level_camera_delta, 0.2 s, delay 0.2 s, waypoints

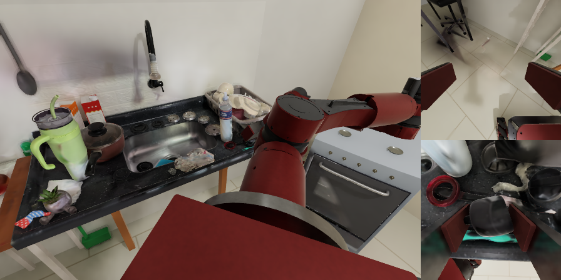R 192 566 764, -27 86 43, 85 1 53, 47. L -558 735 -290, -71 65 28, 36 -2 93, 92. Base. Head -69 37. Camera 606, 1 60 80, 100 -1 0

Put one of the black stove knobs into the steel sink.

R441447472496509506456 L500500500500500500500 B500500499
